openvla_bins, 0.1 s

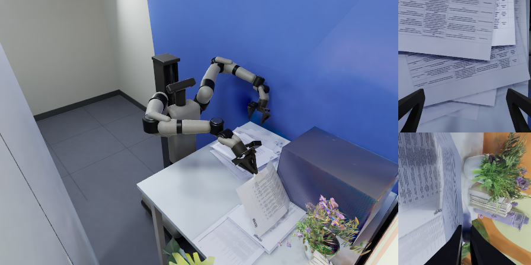R 227 161 1041, 54 83 -14, 40 -40 -82, 8. L 341 -74 1539, -31 91 27, -66 -42 62, 87. Base. Camera 933, 0 -83 -56

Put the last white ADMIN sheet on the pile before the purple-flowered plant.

124 126 133 128 128 128 0 128 128 128 128 128 128 254 128 128 128
